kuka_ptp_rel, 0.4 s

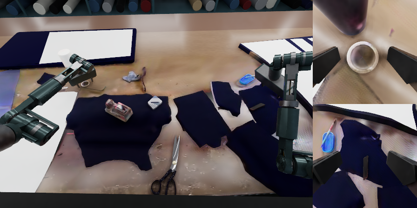R joints -63 78 96 -100 -22 103 44, 625 -557 141, 29 -55 -79, -89 -46 -1, 80. L joints -136 -86 122 -44 0 70 -62, 792 465 18, 38 28 -88, 61 -79 1, 80. Torso joints 89. Base. Head 0 52. Camera 111 1 674, 62 1 -79, 2 -100 0

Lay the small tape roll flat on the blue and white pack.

R: GRIP(79.1)
L: PTP_REL {A1 0.10, A2 0.17, A3 -0.05, A4 -0.26, A5 -0.27, A6 -0.12, A7 0.41}
L: GRIP(17.1)
